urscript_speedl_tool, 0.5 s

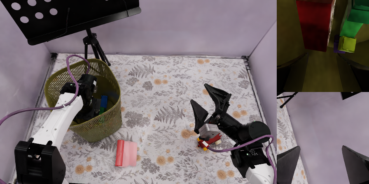R 204 568 298, -77 -12 63, 32 -93 21, 86. L -237 774 286, -17 98 11, 98 18 -5, 56. Camera 873, -1 87 48, 100 1 0

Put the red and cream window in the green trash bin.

speedl(in_tool([0.000, 0.000, 0.000, 0.00, 0.00, 0.00]), a=5) # right
rq_move(1) # right
speedl(in_tool([0.035, 0.001, -0.113, -0.09, 0.24, 0.08]), a=5) # left
rq_move(92) # left
